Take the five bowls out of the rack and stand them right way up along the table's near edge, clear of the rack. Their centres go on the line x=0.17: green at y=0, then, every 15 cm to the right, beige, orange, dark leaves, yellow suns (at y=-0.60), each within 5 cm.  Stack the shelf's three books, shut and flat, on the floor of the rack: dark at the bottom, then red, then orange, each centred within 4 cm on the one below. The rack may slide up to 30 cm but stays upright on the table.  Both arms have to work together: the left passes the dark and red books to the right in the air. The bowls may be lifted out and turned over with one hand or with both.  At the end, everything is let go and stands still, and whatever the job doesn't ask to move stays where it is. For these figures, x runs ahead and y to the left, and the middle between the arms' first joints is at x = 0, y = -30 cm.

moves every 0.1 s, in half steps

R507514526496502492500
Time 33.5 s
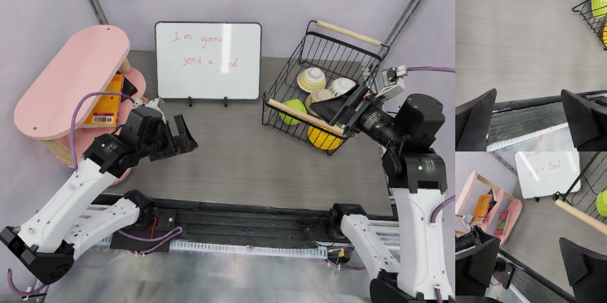C562 R559630352447521582570565529086 L469672346535570562589454501086

R517526551491506484500
R524538575487508477500
R529538587488510473495
R531524584494508470495
R528512579500508470500
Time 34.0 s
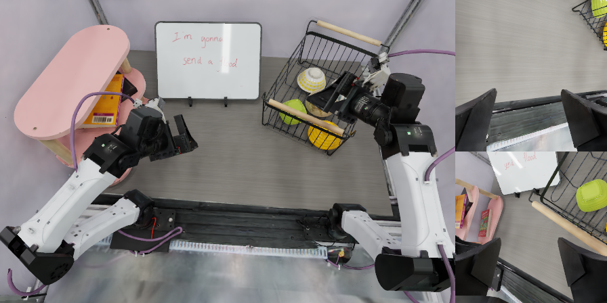C562 R563642367454539580578560516082 L469672346535570562589454501086

R528508579502506470500
R528504579502504472500
R529504583502504472500
R527506587503502474500
R529508587503502474500
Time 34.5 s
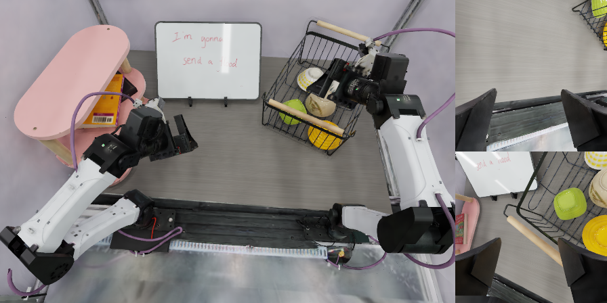C562 R568650382463552577586550509082 L469672346535570562589454501086

R527504587503502474500
R529502589505502476495
R529500591505502476495
R529502589503502478500
R529502593503502478500
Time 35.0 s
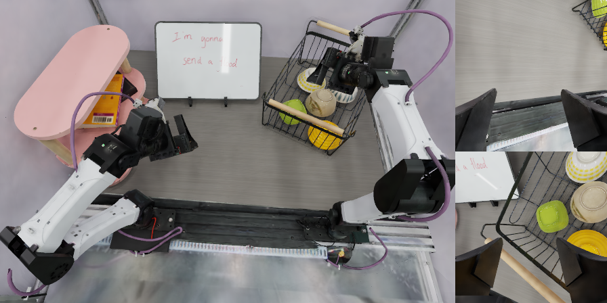C562 R573656398470560574592539505077 L469672346535570562589454501086

R529506591503502478500
R529508587501502478500
R531512584501502478500
R533514584501502478500
R533516584501502478500
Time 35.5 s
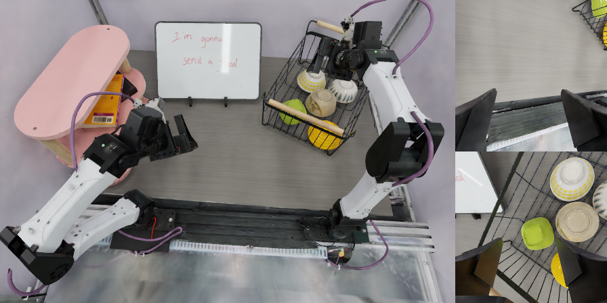C562 R577662413477565572595531503077 L469672346535570562589454501086

R533518582501502478495
R531520582503502478495
R532522580503502478500
R532526578505502476500
R534528578507502476500
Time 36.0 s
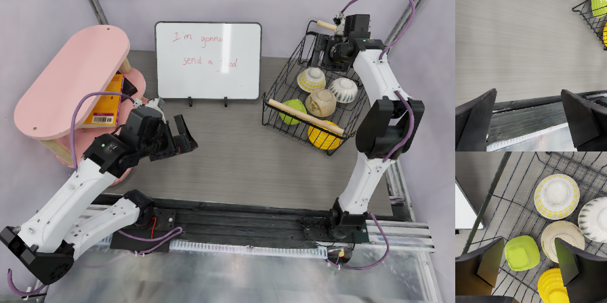C562 R582673430486570570598519501073 L469672346535570562589454501086

R532530576509502475500
R534530578511504475500
R533526582513504475500
R530520580515502477500
R524504567515502481500
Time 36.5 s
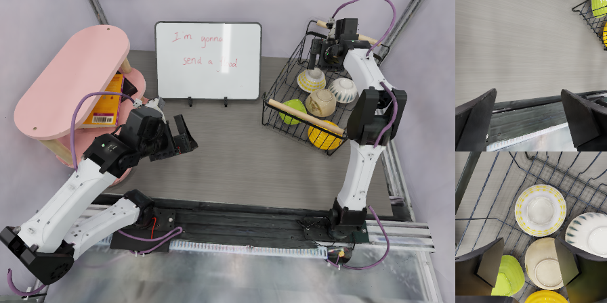C562 R587686440495573568600508499073 L469672346535570562589454501086

R517500555511500485495
R513496545509500489495
R508494542508500492500
R506502532504500492500
R505504524500500492500
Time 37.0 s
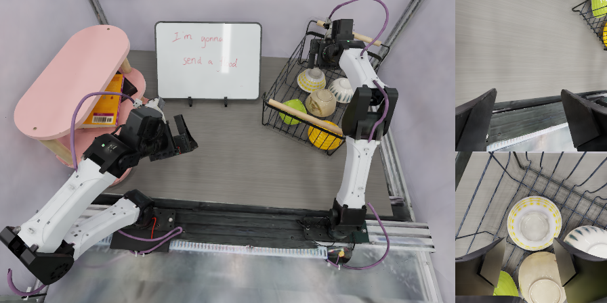C562 R589690447499573569600504498068 L469672346535570562589454501086

R505502518500498492500
R503500516500498494500
R501498514500498494500
R501498516500498494500
R501496514
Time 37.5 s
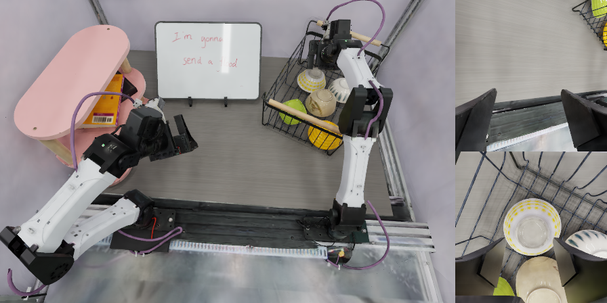C562 R590693449499574567600502498068 L469672346535570562589454501086

R500494508
R500488506
R498484506
R498484506
R498482508
R498484508
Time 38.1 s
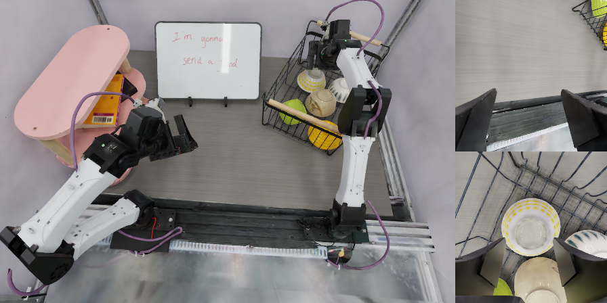C562 R590694449500575566600501498068 L469672346535570562589454501086

R498486506
R496496502
R496502500
hold
hold
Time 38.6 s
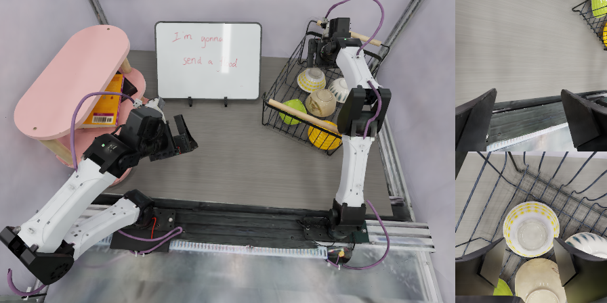C562 R590692450500574568600500499068 L469672346535570562589454501086

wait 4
R502512502
R502524502
R504534502
R504534502
R504534502498502500494
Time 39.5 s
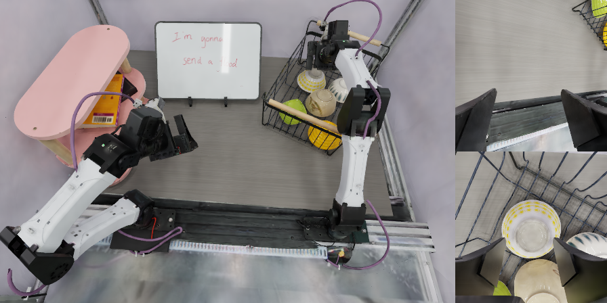C562 R590695450500574567600500499068 L469672346535570562589454501086

R504526506500502500494
R504528506
R504530506
R504530506
R504530504
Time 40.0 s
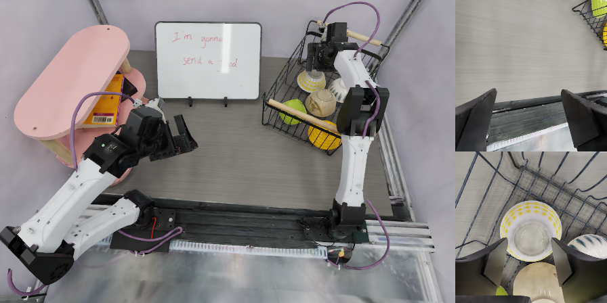C562 R590698451501574567600500499063 L469672346535570562589454501086

R504528504
R504524502
R504520502
R504518500
R504518500
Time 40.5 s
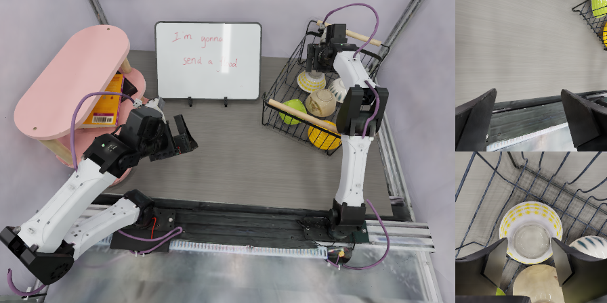C562 R590699451501574567600500499063 L469672346535570562589454501086

R504518500
R504514498
R504506500
R502504498
R502504496
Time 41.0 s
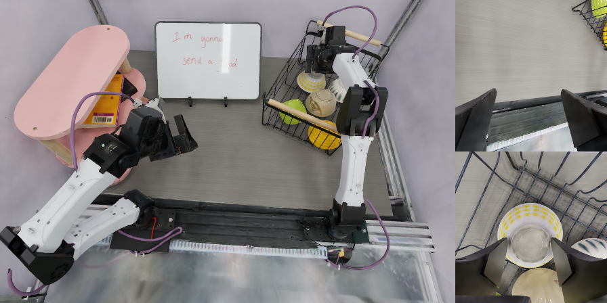C562 R590700452501573568600499499063 L469672346535570562589454501086

R500504494
R500504494
R500504494
R500504494
R500504494
R498504494
R498504494
R500504494498500500460 L527486509510510493500
R500504494498500500460 L555474517521518489500
R500506494498498502460 L559472519523520487500
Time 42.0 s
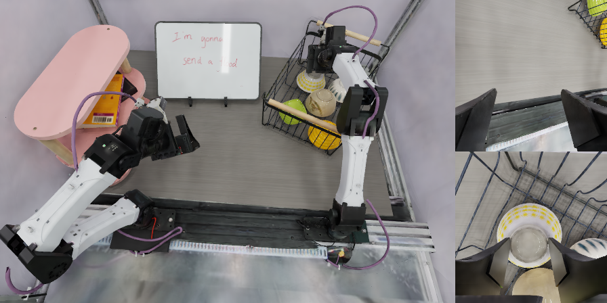C562 R590700452501573568600500498055 L472671346539568562588452496086

R500506494496498500460 L574462528529524482493
R500506494496498500460 L576454538535524480493
R498506494496498500460 L568456534533522482495
R496476502504498500490 L578452530535526480500
R497446510510498499490 L582446532537528478500
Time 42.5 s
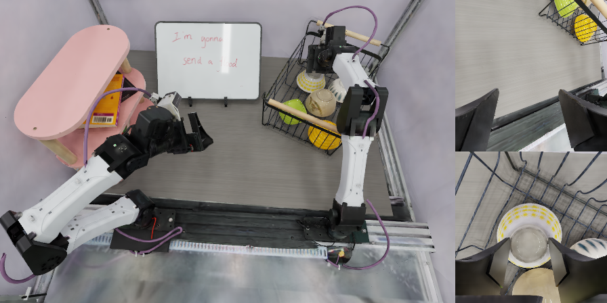C562 R590700452501573568600500498055 L483667350553555565582447479080

R495438512512498499490 L576448528535526480500
R495408512516500501490 L578446528535526480494
R495378512520500501490 L580440526537528478494
R495360514524500501490 L579440524537526478495
R490340503529502510490 L581442522539528478500
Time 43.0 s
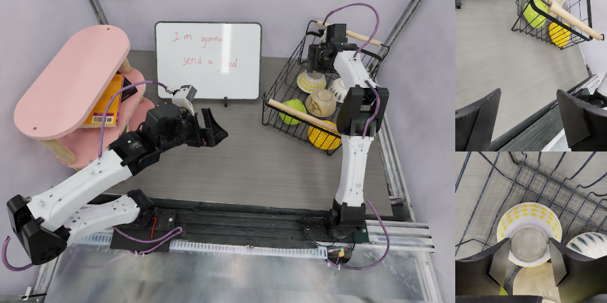C562 R590699449501576565600500499055 L495662354566541563573445460074

R493346510533502510490 L561450515531520480500
R493352516535502510490 L541456510523514485500
R488338509537504514490 L545452510525516483500
R489358513535504514490 L536460508521514487500
R486350501535504520490 L551458509525518485500
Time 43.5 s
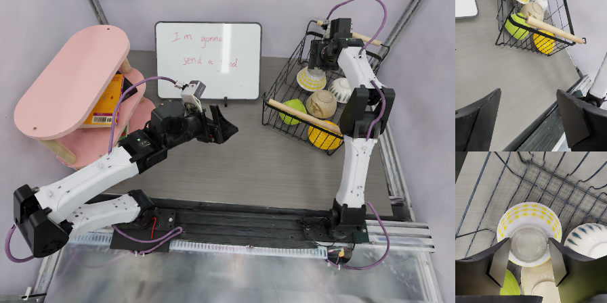C562 R588691446497575566600505498055 L502658356573530562566445449074

R483338491538506528490 L561454509529522482494
R488348497537506524490 L552458505527518484494
R495358510537506518490 L538464502521514487495
R493352510539506522490 L542456504525516485500
R488356499538506528490 L552450507529520482500
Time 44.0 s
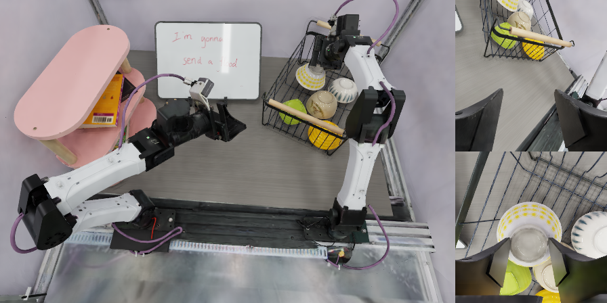C562 R586683441492574567599515496055 L508655357578521558559446440068

R483342479538508536490 L564450506533524480500
R486340495542506530490 L552456501527520482500
R491346517545504520490 L534452496523514485500
R487346515545504524490 L536448496527516482500
R482354499542506530490 L544450500531518480500
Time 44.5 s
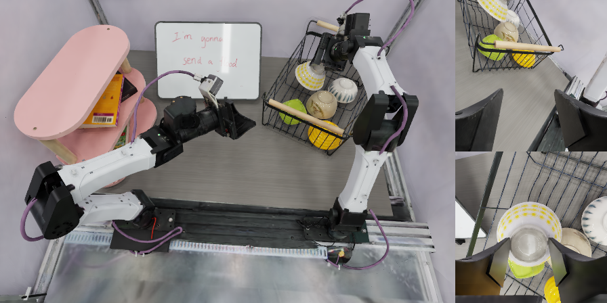C562 R584675433485571568596528492055 L515652359584512553551449431068

R479348475542508536490 L554452499535524478494
R485346489544506530490 L544460496529520482494
R489350513547504519490 L528460490525514485500
R487348513549504523490 L527456488527514482500
R482356493546504530490 L536458490531518480500
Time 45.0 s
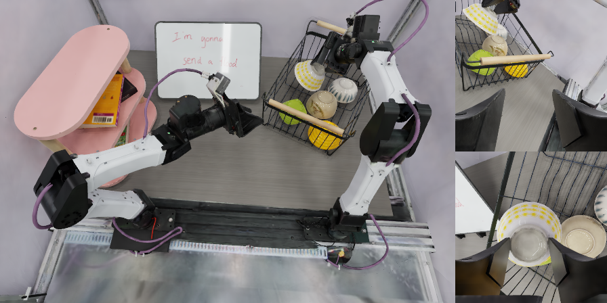C562 R581668426478567571590541489055 L522649360589501547541453422062

R483366491541504526490 L532468492527516484500
R483348481546504530490 L534472490529518484500
R486352503547502521490 L521470487525514485500
R483358485545504526490 L525464487529516482500
R481354475546504530490 L529470486531518480500
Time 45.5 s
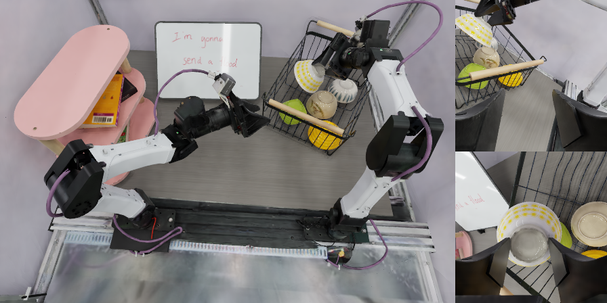C562 R578661417472561574583554486055 L527648360592490538531460414062

R483366479544504528490 L525472489529518482500
R480354471546504530490 L525472487531518482494
R478348469548504531490 L523468483533520480494
R475350455548504535490 L525466485537520478500
R478360465546502530490 L521470487533516480500
